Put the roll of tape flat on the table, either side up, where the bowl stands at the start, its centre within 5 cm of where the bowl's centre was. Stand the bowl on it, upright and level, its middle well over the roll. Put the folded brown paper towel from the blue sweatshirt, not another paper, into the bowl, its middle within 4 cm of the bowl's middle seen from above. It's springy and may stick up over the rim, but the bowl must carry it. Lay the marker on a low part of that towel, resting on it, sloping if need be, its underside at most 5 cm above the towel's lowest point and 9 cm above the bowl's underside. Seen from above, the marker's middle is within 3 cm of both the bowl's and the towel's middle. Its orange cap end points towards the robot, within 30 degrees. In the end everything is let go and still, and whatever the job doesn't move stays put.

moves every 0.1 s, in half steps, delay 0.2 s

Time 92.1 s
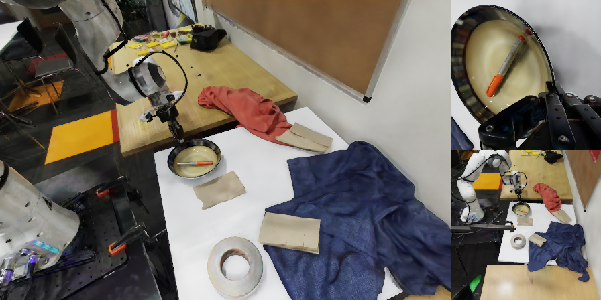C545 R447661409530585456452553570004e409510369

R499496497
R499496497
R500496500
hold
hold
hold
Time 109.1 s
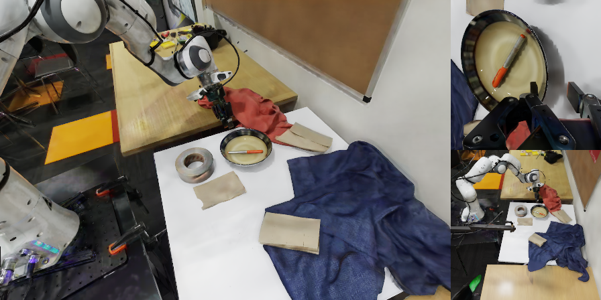C545 R493656429529585456452553570042e415531379

R505512493
R505512493
R506512496
R506510496
R506510496
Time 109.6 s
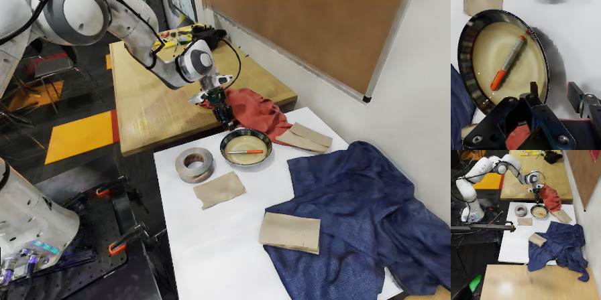C545 R494659427529585456452553570042e416532379

R507512494
R507512494
R506510496
R506510496
R507510494
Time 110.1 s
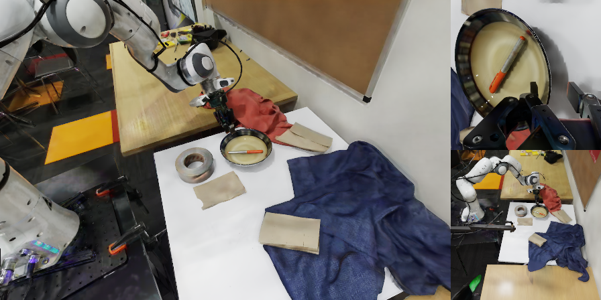C545 R494662426529585456452553570042e416534379

R507510494
R507512494
R507512494
R506512496
R506512496
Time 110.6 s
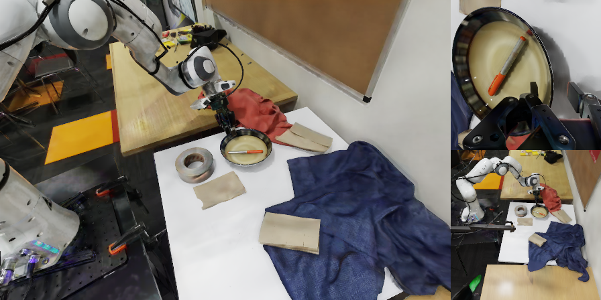C545 R495664424529585456452553570042e417535379

R506510496
R507510494
R505506498501498498460
R504502500501498498460
R502500501501500498461
